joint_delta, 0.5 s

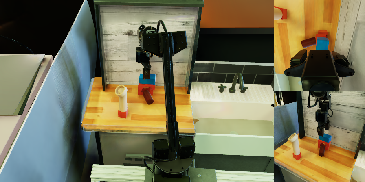R joints 12 34 -11 1 66 -82, 401 82 114, -1 0 -100, 100 6 -1, 56. Camera -416 59 723, 76 5 -65, 7 -100 0

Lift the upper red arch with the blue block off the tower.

R495555523508426505500
